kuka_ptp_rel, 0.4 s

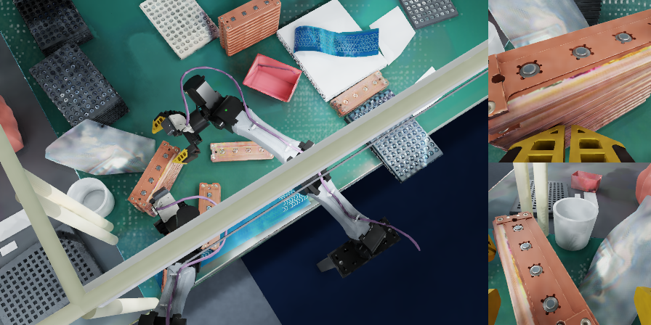R joints 20 150 143 -38 -64 -47, 519 34 174, -1 95 -31, 99 4 10, 92. L joints -38 99 49 16 -38 -21, 406 124 113, 90 8 -44, 8 -100 -1, 0. Camera 58 72 1349, 25 -16 -96, -53 -85 0

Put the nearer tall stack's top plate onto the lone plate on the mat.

R: PTP_REL {A1 0.06, A2 0.73, A3 1.70, A4 -1.26, A5 -0.18, A6 -0.32}
R: GRIP(93.0)
L: PTP_REL {A1 -0.05, A2 0.02, A3 0.06, A4 -0.07, A5 -0.04, A6 -0.02}
